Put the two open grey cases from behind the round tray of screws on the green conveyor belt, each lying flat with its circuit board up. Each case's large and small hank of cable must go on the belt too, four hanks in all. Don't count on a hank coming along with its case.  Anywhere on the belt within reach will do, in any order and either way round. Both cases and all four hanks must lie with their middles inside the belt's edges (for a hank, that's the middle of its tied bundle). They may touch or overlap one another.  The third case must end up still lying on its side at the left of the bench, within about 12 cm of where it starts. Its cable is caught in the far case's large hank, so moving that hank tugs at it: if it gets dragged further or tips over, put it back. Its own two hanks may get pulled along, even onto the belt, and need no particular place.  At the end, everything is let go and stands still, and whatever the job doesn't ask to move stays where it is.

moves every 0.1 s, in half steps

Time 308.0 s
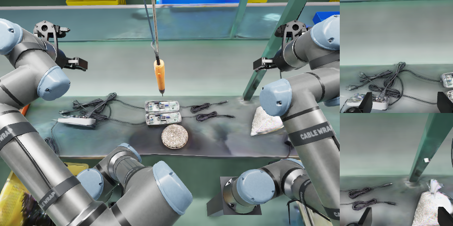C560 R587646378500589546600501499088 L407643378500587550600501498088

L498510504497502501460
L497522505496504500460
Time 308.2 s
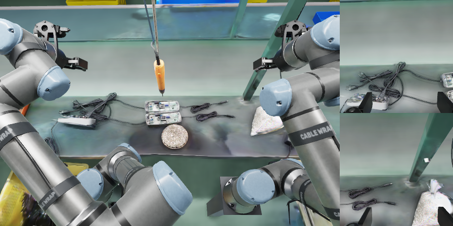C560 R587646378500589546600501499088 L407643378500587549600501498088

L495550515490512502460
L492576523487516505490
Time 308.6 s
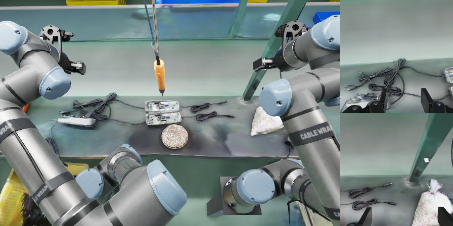C560 R587646378500589546600501499088 L406651381501589545600503492049

L482660549471536511500
L480678553466540511500
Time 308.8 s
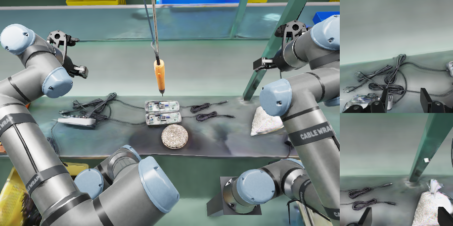C560 R587646378500589546600501499088 L404660384502592539599504484048

L478694556464544512500
L478704558462546511500
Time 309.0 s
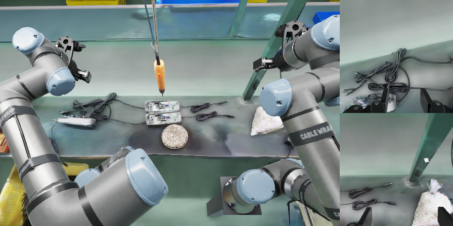C560 R587646378500589546600501499088 L403668386503594534597505478048

L477708560462546511500
L479708561462546511500
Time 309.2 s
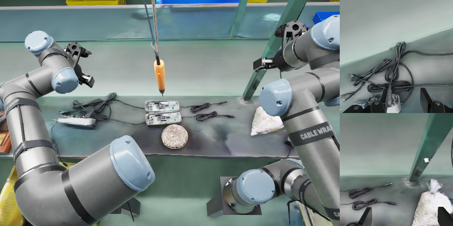C560 R587646378500589546600501499088 L401684391504597524594505466048

L479700559464544512500
L479690554466544511500
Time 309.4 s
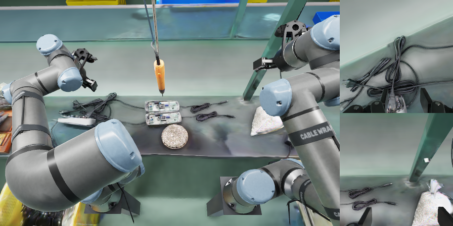C560 R587646378500589546600501499088 L400696395504599516590504457048

L482670549469538510500
L483652543472534509500
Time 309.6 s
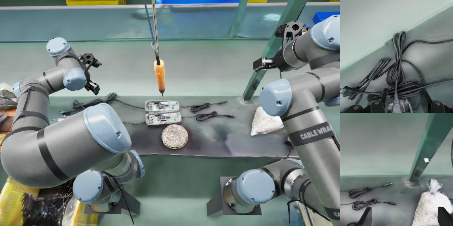C560 R587646378500589546600501499088 L399707398503600509586502449048

L487620534477528507500
L489592528484522506500
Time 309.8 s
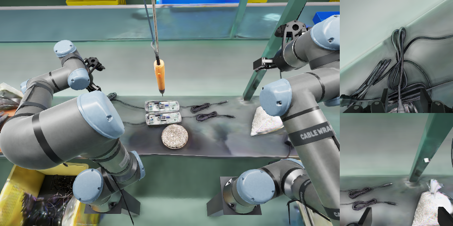C560 R587646378500589546600501499088 L398715400501600504583501444048

L493560519489514504500
L497536512495508502500
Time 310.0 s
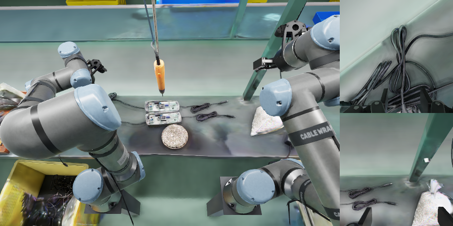C560 R587646378500589546600501499088 L397719401501600501581500441048

L498518508
L498508504
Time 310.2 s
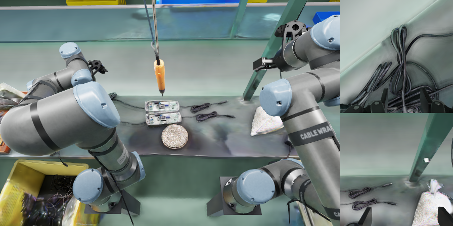C560 R587646378500589546600501499088 L397720401500600500580500440048

L499502502
hold
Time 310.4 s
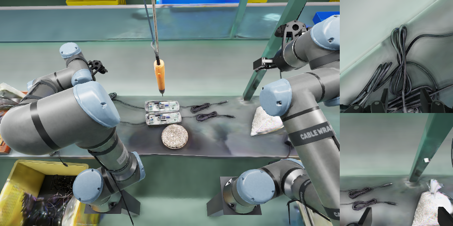C560 R587646378500589546600501499088 L397721401500600500580500440048

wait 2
L506506507
L509514513
L521528525500496500500
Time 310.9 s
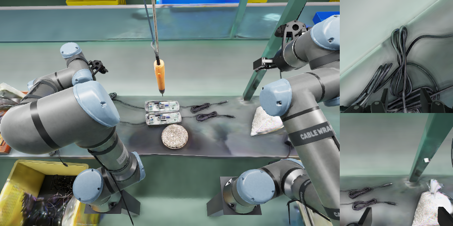C560 R587646378500589546600501499088 L398721402500600500580500440048

L530542536
L537556544500494500500
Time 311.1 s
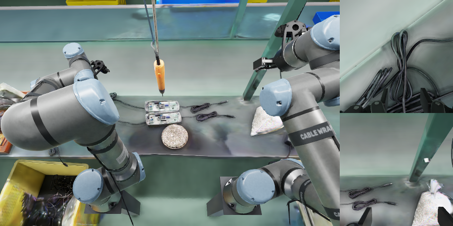C560 R587646378500589546600501499088 L399724404500600500580500440048

L541566550500494500500
L536568545500494500500
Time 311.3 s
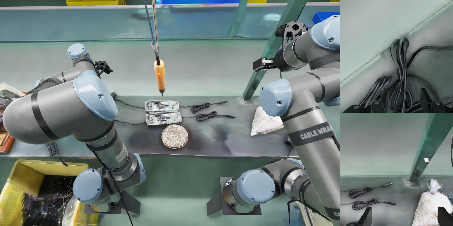C560 R587646378500589546600501499088 L402727407500600500581500441048

L533570539
L523566526
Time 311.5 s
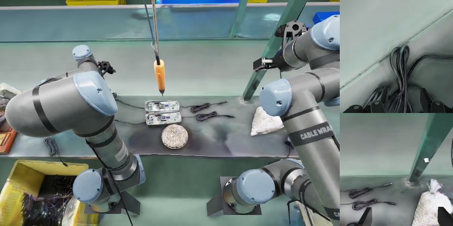C560 R587646378500589546600501499088 L404732410500600500582500442048

L515562516
L507560508
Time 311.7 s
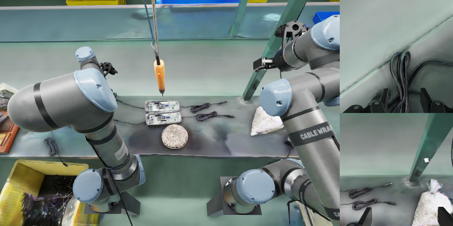C560 R587646378500589546600501499088 L405734411500600500582500442048

L504560500
L503556499
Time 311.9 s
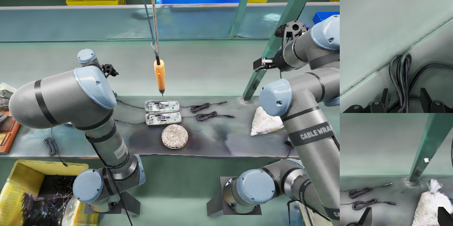C560 R587646378500589546600501499088 L405739411500600500582500443048

L501552498
L501544498
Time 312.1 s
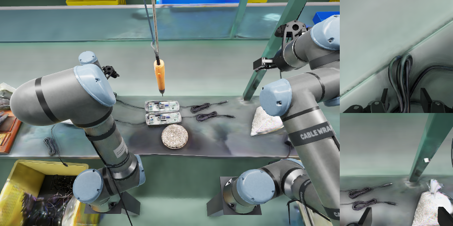C560 R587646378500589546600501499088 L405742412500600500582500443048

L502536496
L502524496498498499460
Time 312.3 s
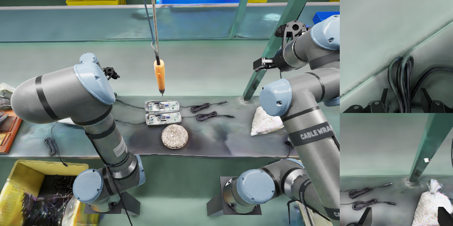C560 R587646378500589546600501499088 L405744412500600500582500443048

L502514496498498499460
L502506496498498499460
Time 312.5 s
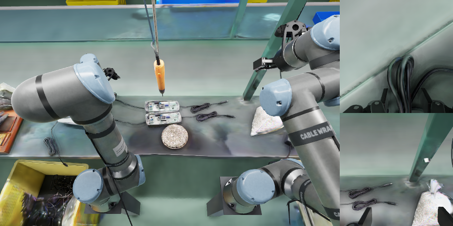C560 R587646378500589546600501499088 L405745411500600500582500443042

L501502498
L501502498500500500464
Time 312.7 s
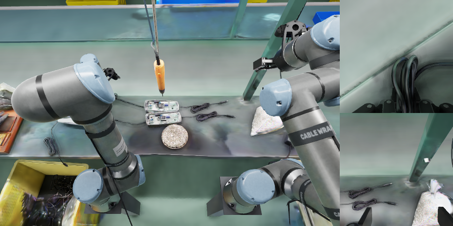C560 R587646378500589546600501499088 L405745411500600500582500443022

L501502498500500500476
L501502498500500500480
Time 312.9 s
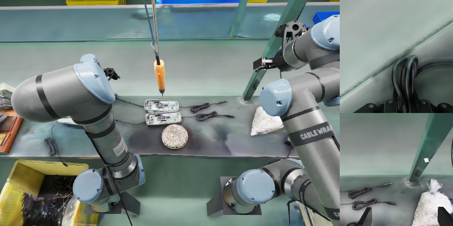C560 R587646378500589546600501499088 L405745411500600500582500443021

L501502498500500500480
L502492501500500500480
L501484503
L504474511500504500490
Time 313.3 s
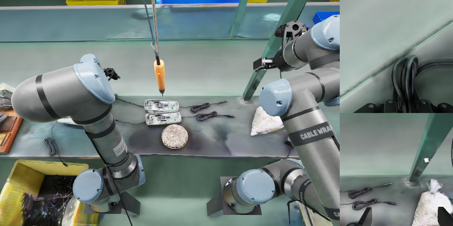C560 R587646378500589546600501499088 L405745411500600500582500443021

L504466520500506500490
L508466550500518500490
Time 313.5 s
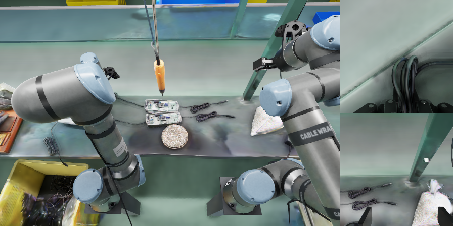C560 R587646378500589546600501499088 L406743412500600500582499442021

L514470575500528500490
L518476603500538500490
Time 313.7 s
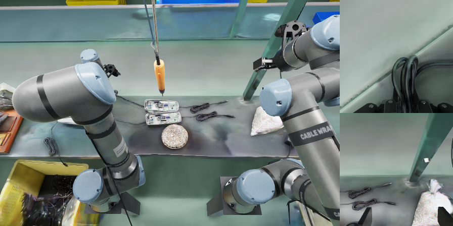C560 R587646378500589546600501499088 L406741416500600500578500438021

L523484621500546500490
L524494628500546500490
